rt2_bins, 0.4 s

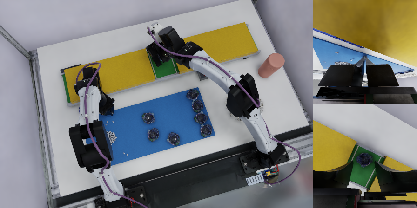R 556 -10 68, 62 31 -72, 44 -90 0, 73. L 369 266 17, 0 -3 -100, 56 -83 2, 2. Camera 44 151 1052, 28 -8 -96, -27 -96 0

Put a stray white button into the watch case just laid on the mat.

0 129 128 120 128 128 128 41 120 119 164 129 126 126 255
